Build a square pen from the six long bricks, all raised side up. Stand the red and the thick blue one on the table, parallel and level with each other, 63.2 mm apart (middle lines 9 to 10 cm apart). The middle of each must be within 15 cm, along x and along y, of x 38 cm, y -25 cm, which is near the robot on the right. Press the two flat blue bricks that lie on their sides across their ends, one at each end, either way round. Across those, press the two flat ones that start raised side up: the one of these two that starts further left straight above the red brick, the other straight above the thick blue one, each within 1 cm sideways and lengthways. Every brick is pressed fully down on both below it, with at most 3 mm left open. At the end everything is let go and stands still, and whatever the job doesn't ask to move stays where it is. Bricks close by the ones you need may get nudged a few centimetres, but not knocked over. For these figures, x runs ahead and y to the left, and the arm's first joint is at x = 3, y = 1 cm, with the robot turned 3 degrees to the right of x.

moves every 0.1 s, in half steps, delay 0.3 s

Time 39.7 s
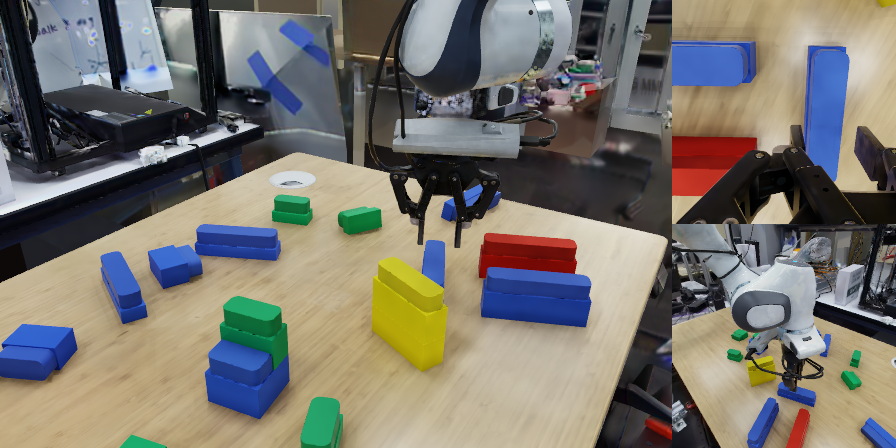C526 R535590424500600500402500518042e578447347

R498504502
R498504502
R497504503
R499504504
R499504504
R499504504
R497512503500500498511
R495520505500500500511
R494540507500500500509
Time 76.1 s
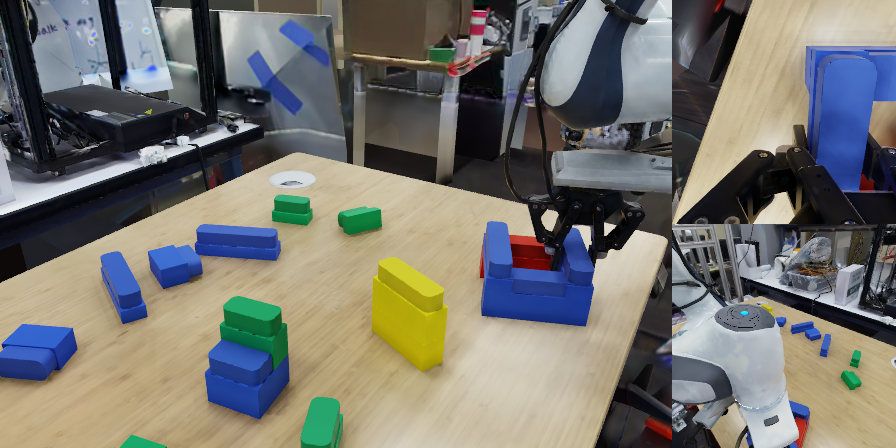C526 R578597416500600500402500519048e591445340

R492416507500502500500
R489390504
R459386510500518500500
R432394514502530498500
R391426521501548496500
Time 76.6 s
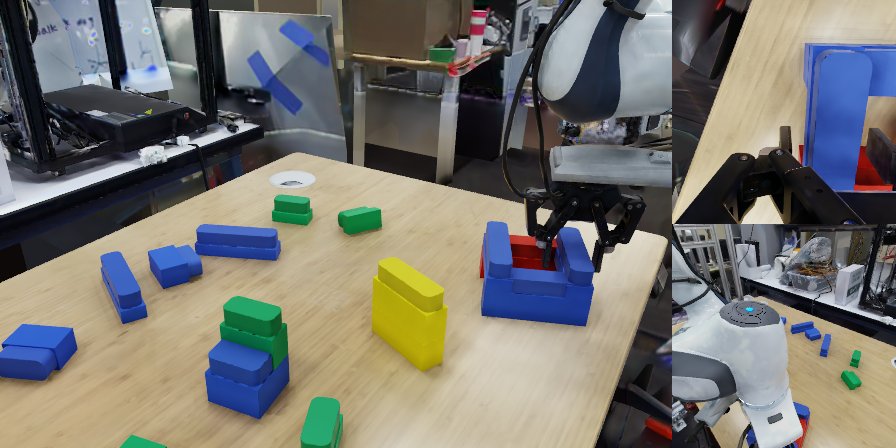C526 R576593417500600499402500518058e591445338

R361454529499560496500
R337478534497568497500
R327496542495572497500
R326506548493574496500
R327510553493574496500
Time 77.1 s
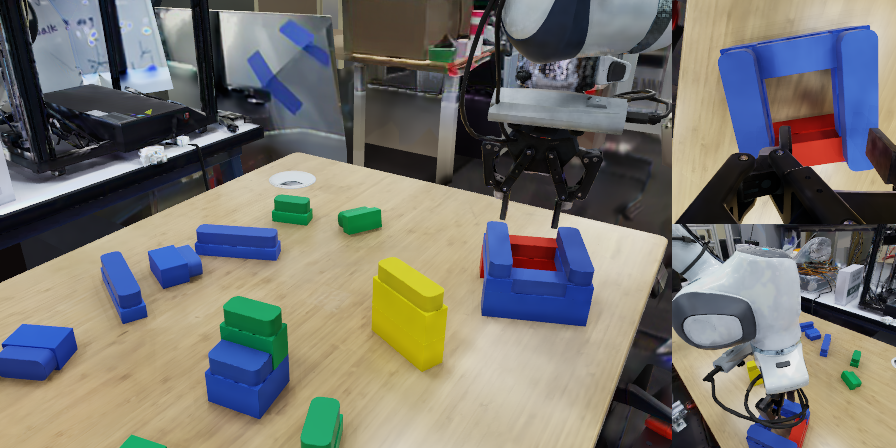C526 R556580422498600503410497543058e590445334

R326510556493576496500
R324508558493576496500
R322506558495576497500
R321504560495576497500
R321504560495576497500
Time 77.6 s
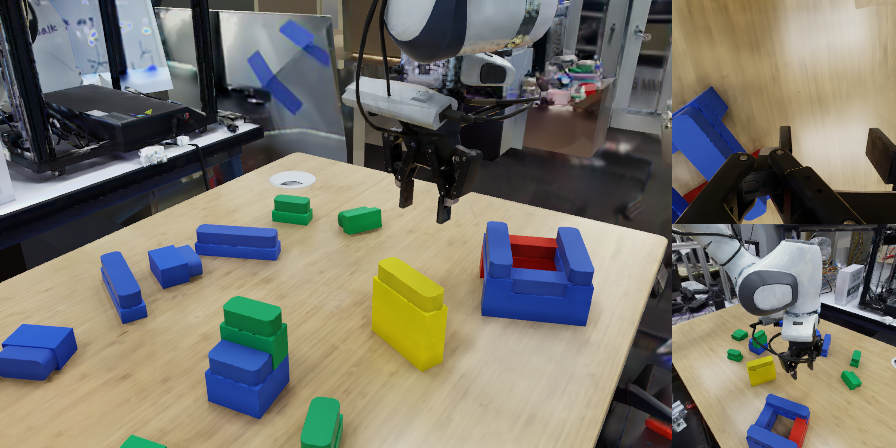C526 R523582430499600502436497577058e576448348

R323502560495576497500
R325500560495574497500
R327498561495574497500
R344494558495568495500
R359492557497562495500
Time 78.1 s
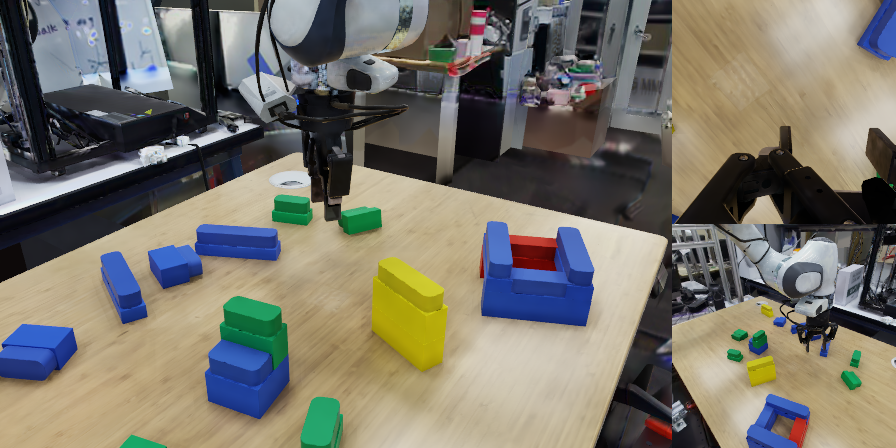C526 R490585438498600501475498597058e560458361

R393488549497548495500
R424486541497538497500
R457482530497526497500
R481478522498518498500
R495474515498512498500
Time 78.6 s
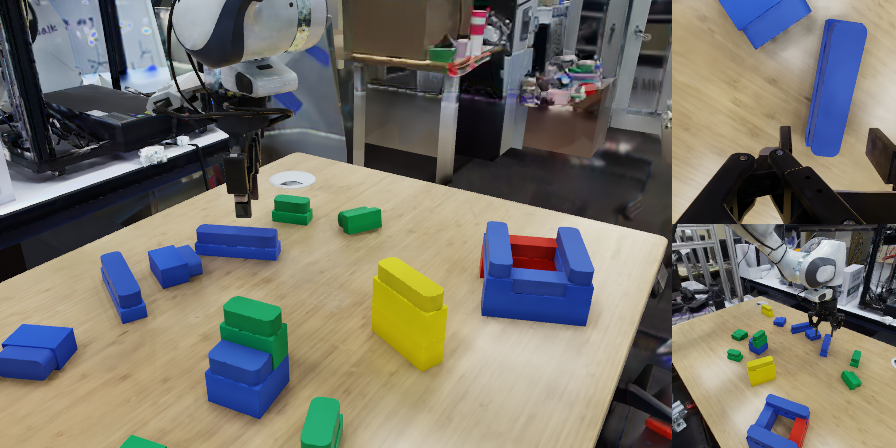C526 R465587445499600501507499600058e546471369

R500472508498510498500
R503472505498510498500
R503472503497510497500
R503476503498508498500
R504482501
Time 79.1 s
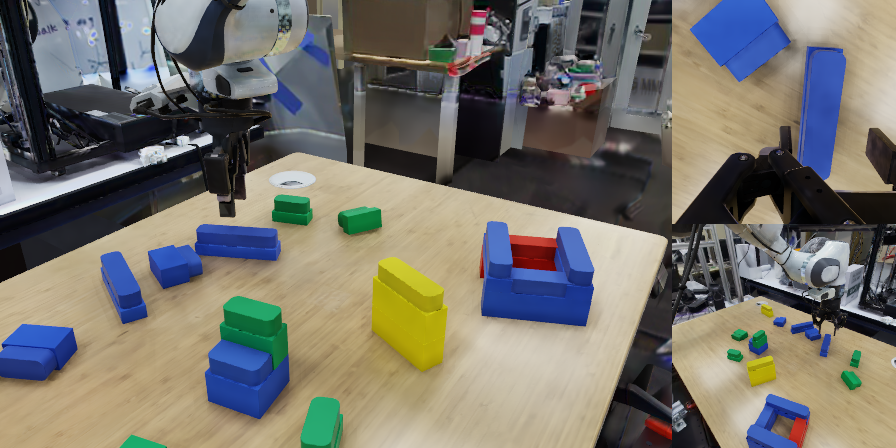C526 R462587447499600501511499599058e543475371

R504490499
R505496497
R505498495
R503498497
R503498497
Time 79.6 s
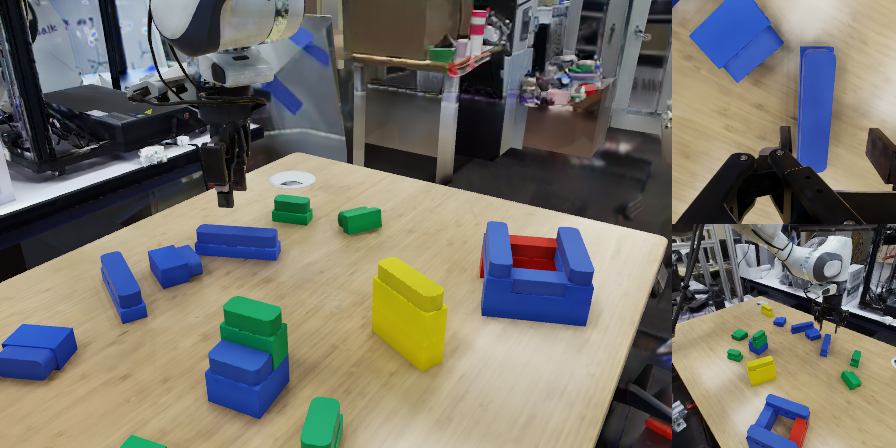C526 R462584448500600500515500599058e543475371

R503498497
R503498497
R505498497
R505498497
R505500497
R505500497
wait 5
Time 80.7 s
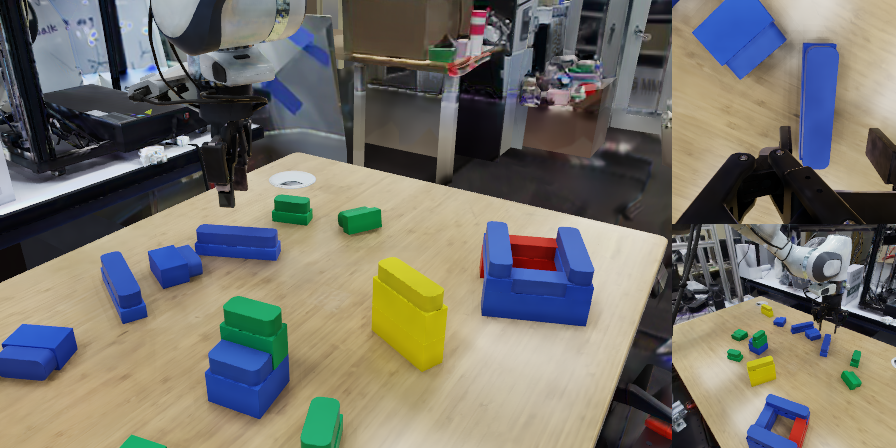C526 R463584447501600500515500599058e543475370

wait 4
R498510502500498500496
R497518503
R497542503
R497564505
R494586507
R492598509
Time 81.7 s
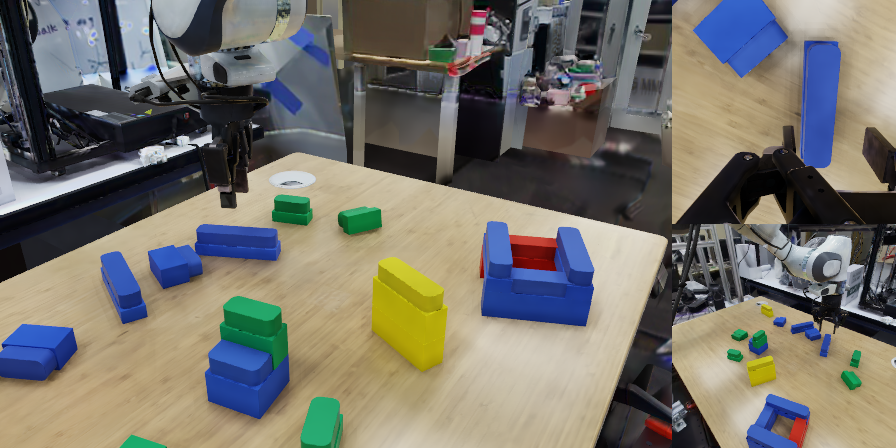C526 R464585447501600499515500599054e543475370

R490594510
R488584510
R487564512
R487550512
R485532511
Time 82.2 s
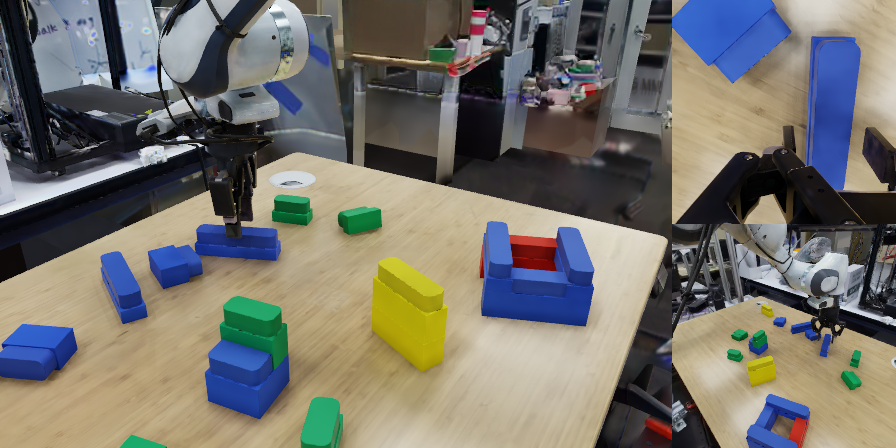C526 R465597446502600499515501599054e541479372

R485524511
R485516511
R485514511
R485514511
R485514511
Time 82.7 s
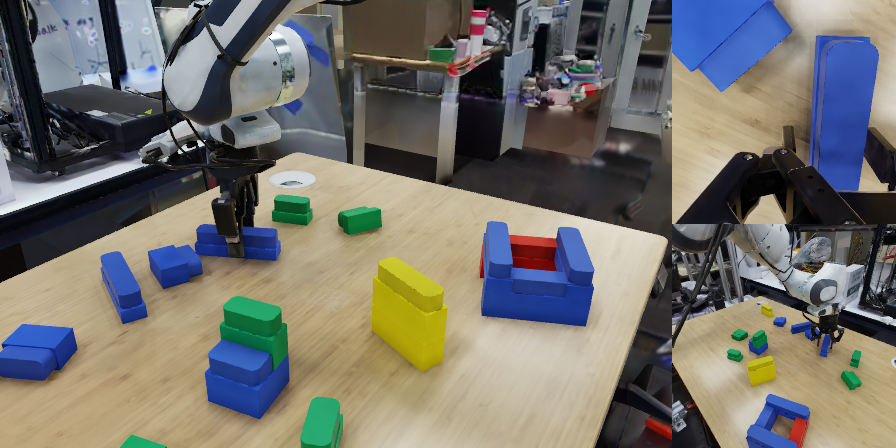C526 R465604446502600499515500599054e539482374

R486512509
R488510508
R490506506
R495502505
hold
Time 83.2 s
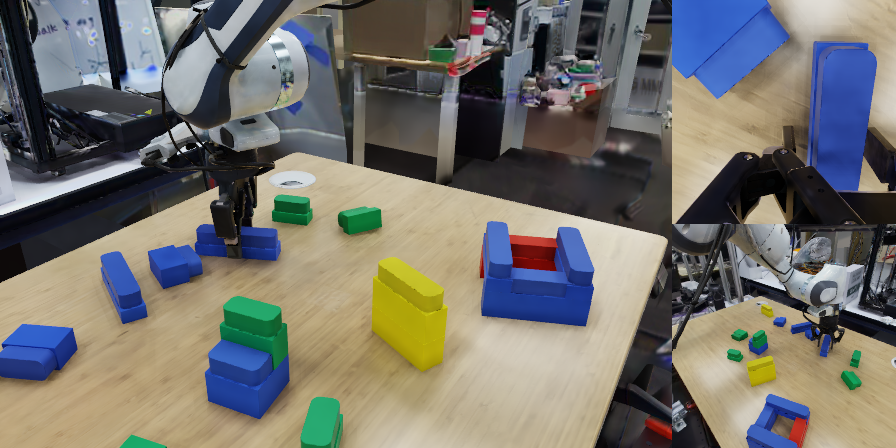C526 R464605447501600500515500599054e539483374

hold
R503498497
R503498497
R503498497
R503498497
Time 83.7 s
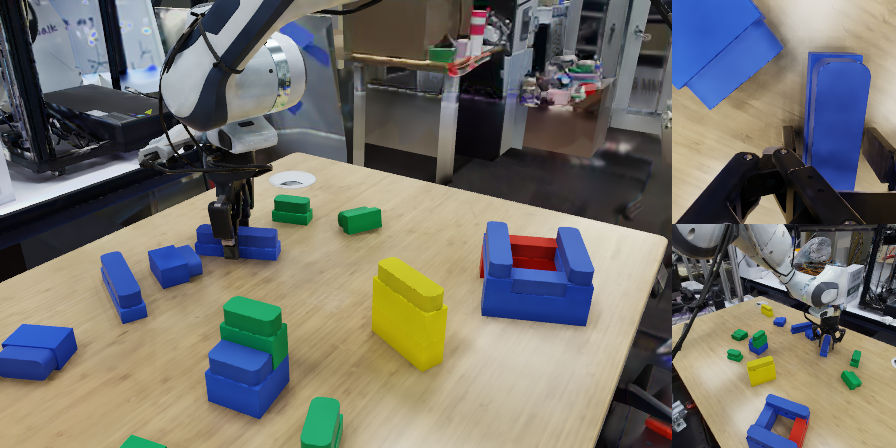C526 R462606448500600500514500599054e538484375

R503498497
R503498497
R503498497
R503498497500500500460
R503498497500500500460
R503498497500500500460
R503498497500500500460
R503498497500502500468
R503498497500502500468
R503492497500502500468
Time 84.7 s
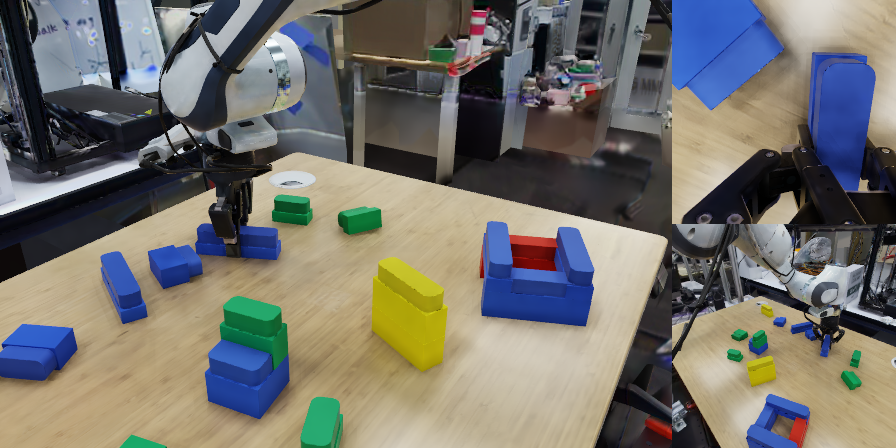C526 R462606448500600500514500599032e538484375

R505486497
R516468491
R527450487
R566440471
R600438456
R640444438
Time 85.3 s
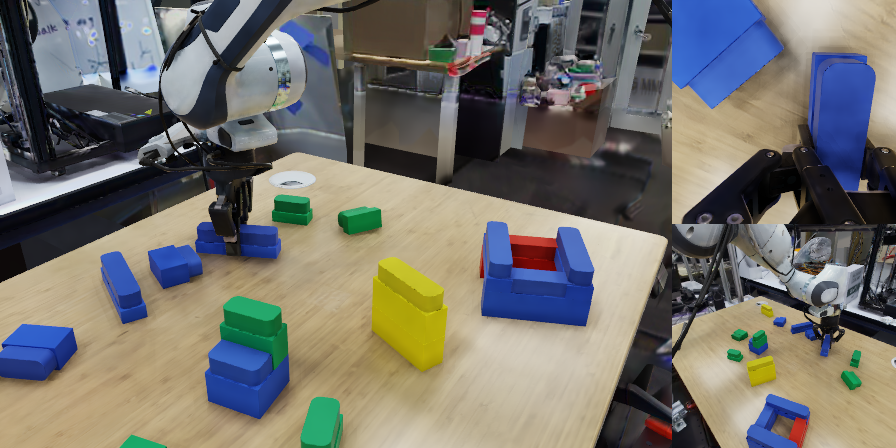C526 R463604448500600500515500599032e540481373

R666448425
R682448417
R687444412501502504490
R685438409
R683436409
